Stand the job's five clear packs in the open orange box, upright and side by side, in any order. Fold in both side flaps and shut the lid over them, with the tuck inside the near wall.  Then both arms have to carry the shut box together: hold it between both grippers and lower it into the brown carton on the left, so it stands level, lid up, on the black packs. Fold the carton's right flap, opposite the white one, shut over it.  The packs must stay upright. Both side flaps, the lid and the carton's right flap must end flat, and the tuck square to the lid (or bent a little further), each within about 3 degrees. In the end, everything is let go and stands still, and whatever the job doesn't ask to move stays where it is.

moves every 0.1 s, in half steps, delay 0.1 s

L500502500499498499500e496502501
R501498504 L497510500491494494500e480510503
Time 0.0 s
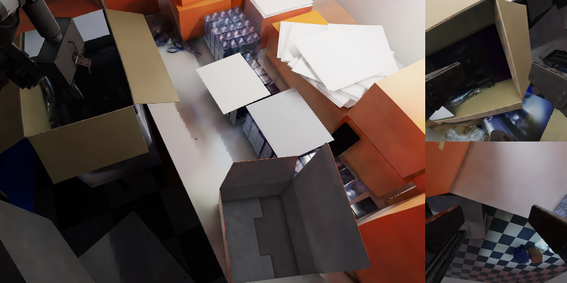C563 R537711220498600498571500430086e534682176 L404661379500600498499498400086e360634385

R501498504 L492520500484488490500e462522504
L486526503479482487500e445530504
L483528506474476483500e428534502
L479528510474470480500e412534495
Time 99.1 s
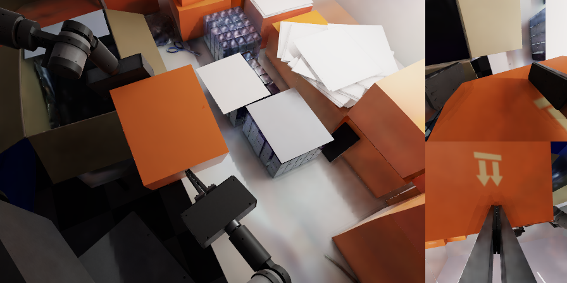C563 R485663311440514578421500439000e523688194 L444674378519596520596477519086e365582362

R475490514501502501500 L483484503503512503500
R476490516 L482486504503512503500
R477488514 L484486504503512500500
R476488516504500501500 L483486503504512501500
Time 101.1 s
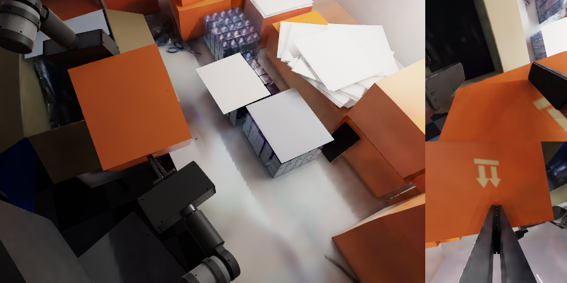C563 R461658319440512579420500440000e512690204 L421659389515595528598482506086e343578363

R473490518e497492514 L482488504501510504500e480512509
R473490518501502501500e500492514 L482488504501510504500e479512510
R475492517 L483490503503510503500
R475492517 L483488503503512503500
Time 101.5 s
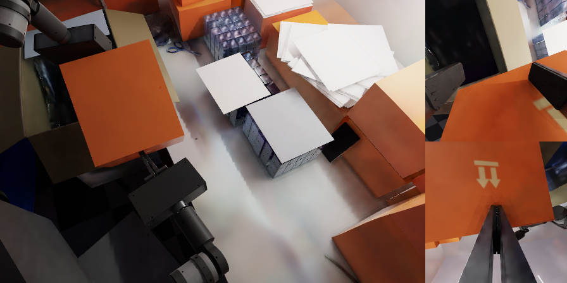C563 R456657321441512580420499441000e511689207 L417656391514594530599484504086e339580364

R473490518 L482488504503512503500
R470490518503500503500 L480490503503510503500
R473492518e501490513 L480488503501510504500
R473492518e509486514 L482488504501512504500
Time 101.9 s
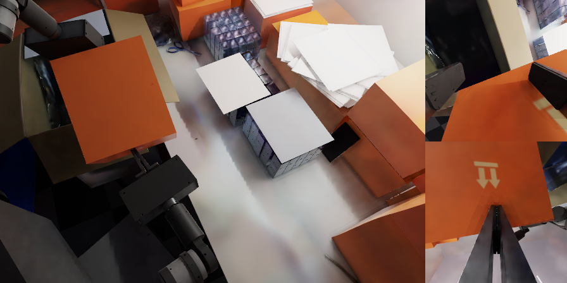C563 R451656322441511580420500441000e508690209 L412653393513594532599485502086e335580364

R473492518 L482490504503512503500
R475492520 L482490504503510503500
R472490520 L482490504501510504500e483516509
R470492518503502503500 L480490503501510504500e482518510
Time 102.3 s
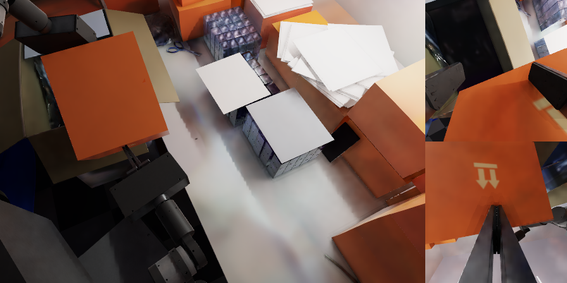C563 R446655324441511580420500440000e508688211 L407650395513593534599487499086e331582364

R473492518e501488516 L480492503501510504500
R473492518e513482518 L482490504503510503500
R475494520 L482490504503512503500
R473492518 L482490504501512504500
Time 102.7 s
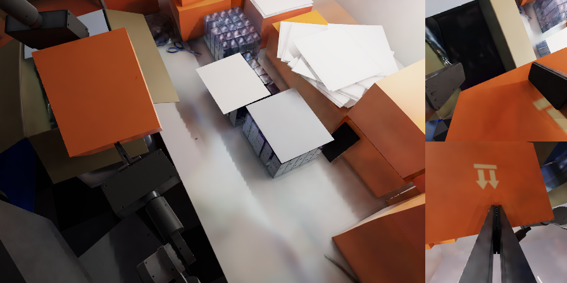C563 R441655326441510580419499441000e507687213 L402647398512593535599488497086e327584365

R470492518 L482490504501510504500
R472492520e497486520 L482492504501510504500
R472492520e503484520 L482492504501510504500
R472492520506502500500 L480492503503508503500
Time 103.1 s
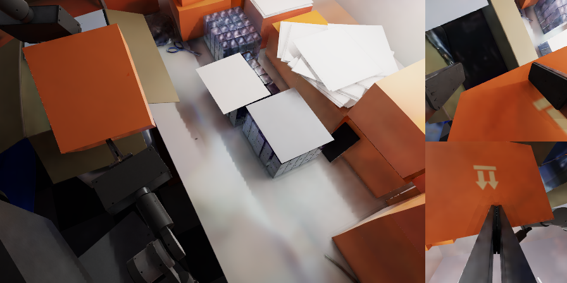C563 R435655328441510580419499441000e505686216 L398645400511592537599490494086e324586365

R472492520 L479490504503508503500e486520509
R472492520e497484523 L480490506501510504500e487520510
R470492518e503480523 L482494504501508504500
R472492520 L480494503503508503500
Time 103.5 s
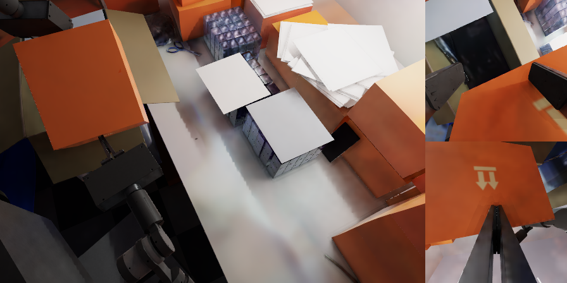C563 R430654331442509581418499442000e502685219 L393642402510592539599492493086e321589366

R472492520 L482492504503508503500
R470492521 L482492504501508504500
R470494521 L479492504501508504500
R469492520e496482521 L479492504503508503500
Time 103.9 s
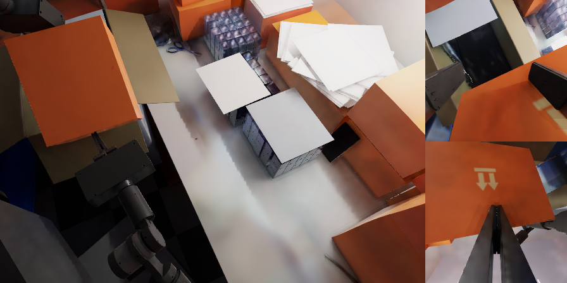C563 R425654333442509581418500442000e500684221 L388640404509591541599493492086e318591366

R469494520503500503500e500480520 L482494504503508503500e490520507
R473496521 L482494504504508504500e492520509
R472494523 L480494506503508506500
R470494521 L482494504501508504500
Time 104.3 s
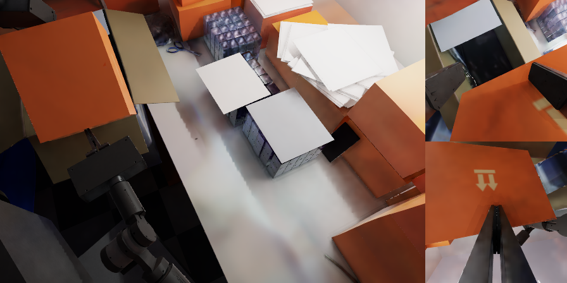C563 R420655336443508582418499443000e498681224 L383638407508589544600495492086e315594367

R470494521 L482494504503508503500
R469496523e490480521 L482494507503508503500
R469496523504500501500e501472524 L482494507501506504500
R472494523 L483494506501506504500
